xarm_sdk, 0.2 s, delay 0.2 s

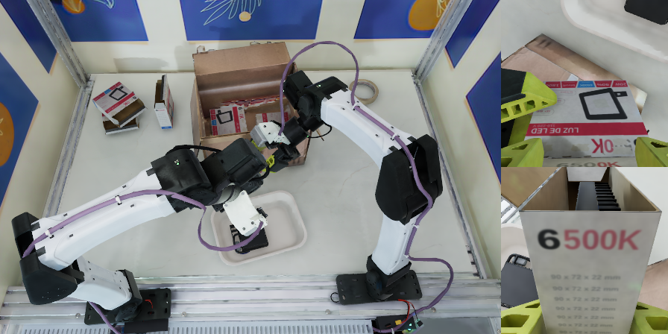R 271 -26 209, -29 77 -57, 90 43 13, 37. L 182 18 259, 45 -29 -85, -34 82 -46, 50. Camera -175 18 942, 51 -3 -86, -7 -100 -1
right.set_servo_cartesian([270.9, -25.7, 208.7, 167.6, -54.0, 125.7])
right.set_gripper_position(338)
left.set_servo_cartesian([181.9, 18.2, 259.0, -151.6, 15.7, -149.4])
left.set_gripper_position(462)

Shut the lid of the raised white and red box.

right.set_servo_cartesian([268.1, -26.4, 208.6, 168.1, -54.3, 125.5])
right.set_gripper_position(235)
left.set_servo_cartesian([217.1, 33.7, 276.0, -148.9, 15.5, -150.1])
left.set_gripper_position(459)
